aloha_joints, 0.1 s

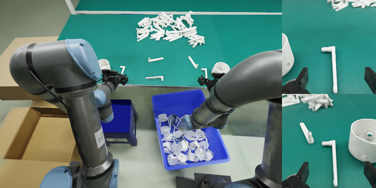R joints -75 -134 -133 58 73 9, 618 -357 48, 88 -7 -48, -8 -100 0, 87. L joints -78 -134 -134 59 72 9, 608 218 46, 87 -13 -48, -14 -99 0, 88. Camera 73 2 765, 48 7 -87, 8 -100 -4
[-1.356, -2.344, -2.342, 1.024, 1.254, 0.161, 1.00, -1.312, -2.342, -2.326, 1.005, 1.271, 0.153, 1.00]

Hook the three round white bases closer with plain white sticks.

[-1.350, -2.293, -2.367, 0.996, 1.249, 0.164, 1.00, -1.307, -2.293, -2.347, 0.976, 1.266, 0.155, 0.99]
